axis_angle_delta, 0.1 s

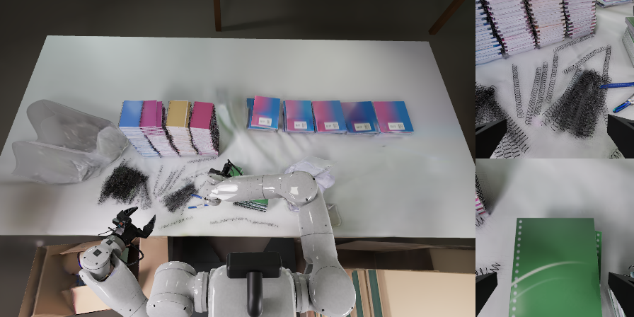R 442 73 103, 50 -19 -84, -36 -93 -1, 90. L 263 410 163, 75 -32 -58, -39 -92 0, 90. Camera 58 47 1235, 39 -1 -92, 0 -100 2

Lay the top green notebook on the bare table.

right position: 0.7 -0.5 -1.7; rotation: -0.83 -0.49 0.25 0.9; gripper: 8.9
